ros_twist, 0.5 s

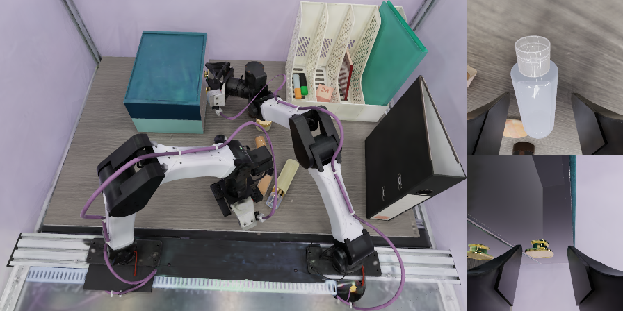R 565 110 131, 30 95 -6, 22 -1 98, 55. L 185 12 21, -11 -5 -99, -45 89 0, 69. Camera -128 7 834, 48 1 -88, 4 -100 1

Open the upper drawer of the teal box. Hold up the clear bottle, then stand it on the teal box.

right_twist: {linear: {x: 0.001, y: 0.001, z: 0.003}, angular: {x: 0.01, y: 0.00, z: 0.00}}
right_gripper: {position: 0.016}
left_twist: {linear: {x: -0.001, y: 0.005, z: -0.001}, angular: {x: 0.02, y: 0.01, z: 0.00}}
left_gripper: {position: 0.029}
